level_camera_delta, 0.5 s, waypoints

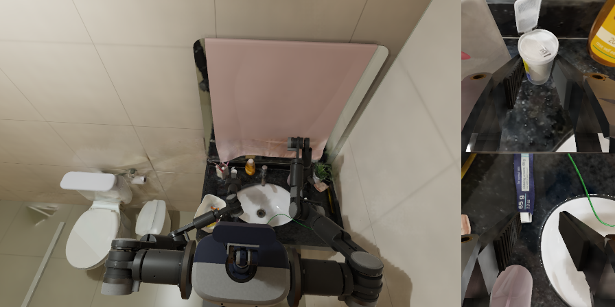R 414 1266 619, 14 94 -32, -85 -5 -52, 42. L 22 1347 779, 4 64 77, 100 0 -6, 30. Camera 1383, 0 82 57, 100 0 0

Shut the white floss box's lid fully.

R494494502505497499494 L550440450505540495470
